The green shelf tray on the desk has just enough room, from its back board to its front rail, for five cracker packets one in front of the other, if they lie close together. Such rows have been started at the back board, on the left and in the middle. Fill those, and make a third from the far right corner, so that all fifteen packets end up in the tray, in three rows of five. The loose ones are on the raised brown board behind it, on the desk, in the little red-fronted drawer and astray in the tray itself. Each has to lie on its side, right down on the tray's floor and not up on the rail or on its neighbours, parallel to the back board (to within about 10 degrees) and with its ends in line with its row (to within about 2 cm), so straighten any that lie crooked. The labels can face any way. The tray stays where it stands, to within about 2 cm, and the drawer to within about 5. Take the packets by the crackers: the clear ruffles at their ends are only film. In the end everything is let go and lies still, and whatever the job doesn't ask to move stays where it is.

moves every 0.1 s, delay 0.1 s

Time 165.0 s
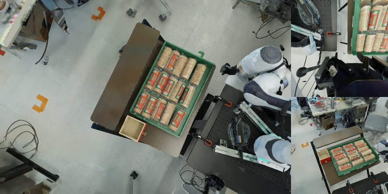C582 R612754311501600500410500544080e671625231

hold
hold
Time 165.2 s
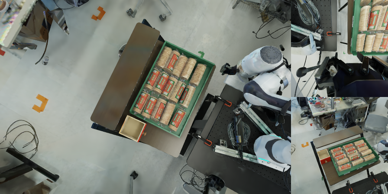C582 R612754311501600500410500544080e671625231

done
